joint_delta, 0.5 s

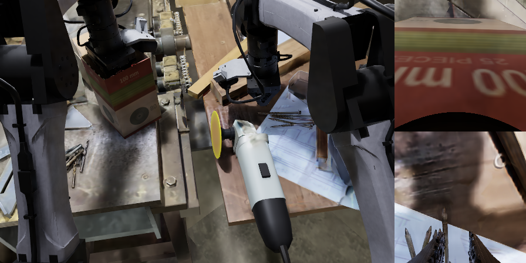R joints 23 143 129 -75 7 -71, 459 -58 42, 6 -10 -99, 100 6 6, 23. L joints 4 129 119 -81 0 47, 429 258 103, -4 -1 -100, -70 -72 3, 10. Camera -83 0 567, 63 12 -77, 11 -99 -6

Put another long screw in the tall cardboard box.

R500500501499500500499 L500499505502501499490
